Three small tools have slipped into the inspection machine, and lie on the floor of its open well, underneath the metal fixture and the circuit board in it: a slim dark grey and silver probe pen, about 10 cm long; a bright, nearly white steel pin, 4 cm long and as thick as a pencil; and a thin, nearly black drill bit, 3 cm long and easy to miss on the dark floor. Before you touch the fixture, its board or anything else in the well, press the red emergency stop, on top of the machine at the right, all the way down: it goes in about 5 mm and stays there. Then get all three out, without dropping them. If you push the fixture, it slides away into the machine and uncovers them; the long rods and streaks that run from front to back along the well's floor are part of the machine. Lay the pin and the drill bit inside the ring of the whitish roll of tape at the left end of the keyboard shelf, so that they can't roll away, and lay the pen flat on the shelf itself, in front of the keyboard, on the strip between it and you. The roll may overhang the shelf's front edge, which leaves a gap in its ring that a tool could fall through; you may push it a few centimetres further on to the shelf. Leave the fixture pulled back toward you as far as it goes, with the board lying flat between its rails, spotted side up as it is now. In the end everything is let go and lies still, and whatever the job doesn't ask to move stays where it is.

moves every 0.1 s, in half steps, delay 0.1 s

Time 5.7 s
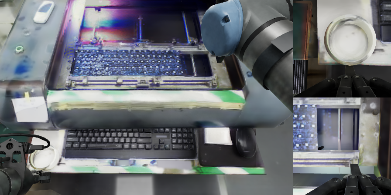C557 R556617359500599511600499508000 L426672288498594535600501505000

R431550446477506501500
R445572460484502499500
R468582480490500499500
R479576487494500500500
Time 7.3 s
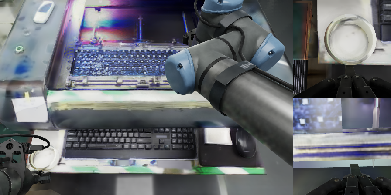C557 R541643348500600495600500505000 L426672288498594535600501505000

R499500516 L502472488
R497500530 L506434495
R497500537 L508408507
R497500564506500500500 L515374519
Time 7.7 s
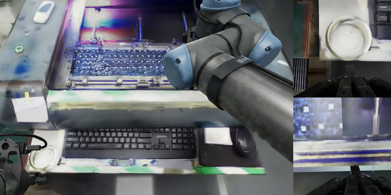C557 R541644352500600495600500505000 L427662287498594535600500505000

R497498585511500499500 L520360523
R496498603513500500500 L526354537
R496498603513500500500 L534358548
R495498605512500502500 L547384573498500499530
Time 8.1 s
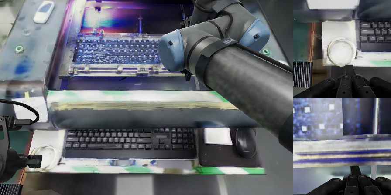C557 R540644368500600500600500505000 L432636293498594535600501505000

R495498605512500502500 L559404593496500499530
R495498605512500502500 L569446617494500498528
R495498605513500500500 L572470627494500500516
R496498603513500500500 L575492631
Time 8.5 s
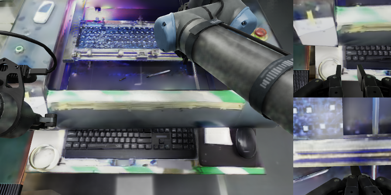C557 R539644384499600507600500505000 L442624310498595532600500505028

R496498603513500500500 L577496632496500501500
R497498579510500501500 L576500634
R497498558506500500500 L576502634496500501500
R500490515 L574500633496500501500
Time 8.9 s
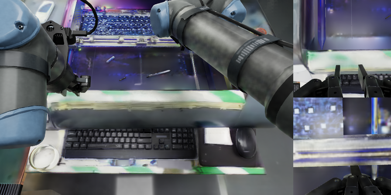C557 R538644401499599513600500505000 L457623337498595530600500505030

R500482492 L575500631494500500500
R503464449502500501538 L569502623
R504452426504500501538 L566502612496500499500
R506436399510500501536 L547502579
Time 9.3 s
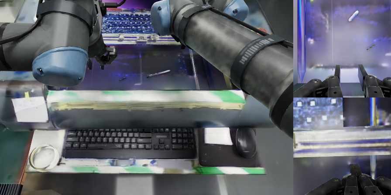C557 R539639395499599514600500505013 L470623360498596527600500505030

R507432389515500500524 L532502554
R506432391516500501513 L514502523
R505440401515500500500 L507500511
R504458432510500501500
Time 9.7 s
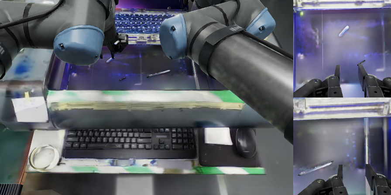C557 R540629378499598522600500505038 L474623367499596527600500505030

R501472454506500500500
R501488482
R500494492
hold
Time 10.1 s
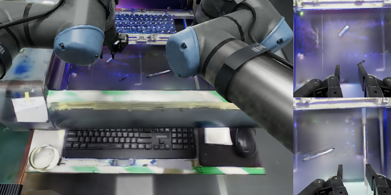C557 R540624370499597526600500505038 L474623367498596527600500505030

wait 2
R496506501498510501500 L498512512495512503500
R489512501498518501500 L497522522491522503500
R472526504492544506500 L495550551484550505500
R458536506489562507500 L491570570477568508500
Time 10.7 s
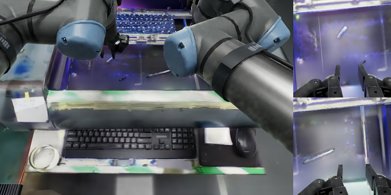C557 R538626370500597524600501494038 L474627370500598522600502492030

R447548509484580510500 L488588588472586510500
R443552510484584510500 L487590590472588510500
R441554509482588511500 L489578572477572508500
R439554509483588509500 L490564553482554505500
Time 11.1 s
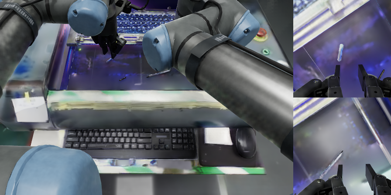C557 R530634372504599514586504449038 L472641385501600506584502446030

R441552509484586510500 L494546525491526503500
R443552508484584510500 L498540514498512501500
R458544506489564509500 L499522502
R472538504492544506500 L500510500
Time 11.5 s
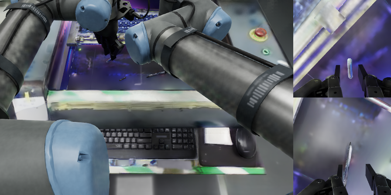C557 R518645373501600501542501409038 L471650390500600501574501432030

R487532502498518501500
R493532502498508501500
R498520501
R498508499
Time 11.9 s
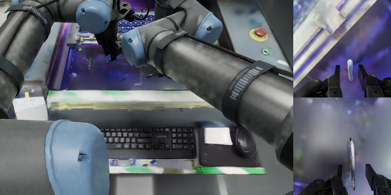C557 R517650374500600500535500406038 L471650390500600501574501432030

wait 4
R500502500 L500502500
R500504500
R499504502
R499506502500498500500 L500502500
